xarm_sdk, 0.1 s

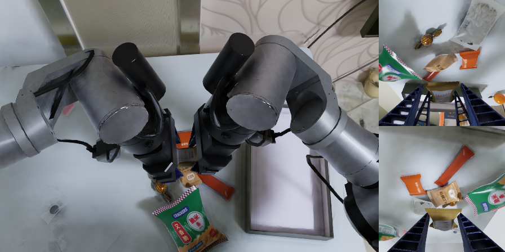R 392 6 107, 0 26 -97, -100 0 0, 49. L 392 37 109, 0 -27 -96, 100 0 0, 70. Camera 155 34 768, 42 -4 -91, -8 -100 0
right.set_servo_cartesian([391.8, 5.5, 107.1, -179.8, 14.9, -90.1])
right.set_gripper_position(405)
left.set_servo_cartesian([391.6, 37.4, 108.9, -180.0, 15.4, 89.9])
left.set_gripper_position(575)

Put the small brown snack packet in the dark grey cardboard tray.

right.set_servo_cartesian([391.1, -8.9, 105.4, -179.8, 14.6, -90.4])
right.set_gripper_position(358)
left.set_servo_cartesian([388.8, 52.3, 111.7, -181.0, 15.0, 87.7])
left.set_gripper_position(576)
